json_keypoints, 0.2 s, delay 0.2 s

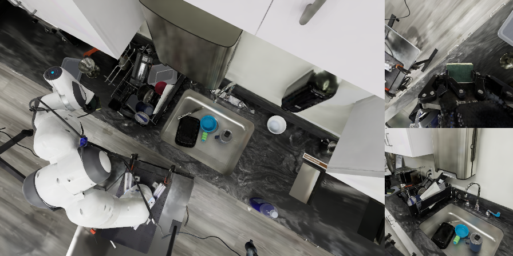R 415 412 323, -11 5 -99, 79 60 -6, 66. Camera 304 -224 1346, 16 5 -99, 31 -95 0
{"arm": {"points": [428.3, 406.2, 441.9, 380.9, 386.5, 325.4, 449.0, 438.2, 320.3]}}

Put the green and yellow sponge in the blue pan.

{"arm": {"points": [412.4, 326.8, 490.3, 381.8, 317.4, 372.5, 420.6, 341.3, 369.3]}}
